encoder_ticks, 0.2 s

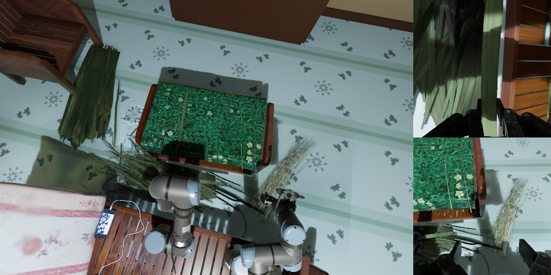R joints -72 -54 -112 -78 83 16, 372 -293 625, 46 1 -89, 1 -100 -1, 88. L joints -86 -131 -152 36 90 -92, 400 136 107, 40 2 -92, 91 10 40, 26. Camera 238 12 1696, 30 8 -95, 24 -97 0
1233,1437,779,1157,2987,2233,88,1074,557,321,2460,3068,1002,26

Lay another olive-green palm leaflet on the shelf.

1233,1437,779,1157,2987,2233,88,1061,524,325,2488,3076,986,0
